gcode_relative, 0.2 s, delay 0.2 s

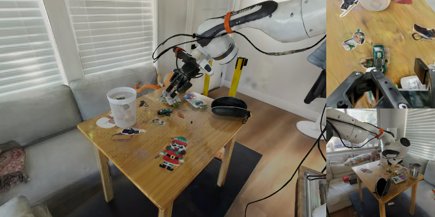R 710 -19 86, 40 54 -74, 82 -57 2, 53. Camera 326 588 444, 49 -70 -53, -82 -58 0

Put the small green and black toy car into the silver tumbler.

G91 G1 X-1.0 Y4.0 Z-5.5 A-0.1 B0.0 C0.1 S53.5
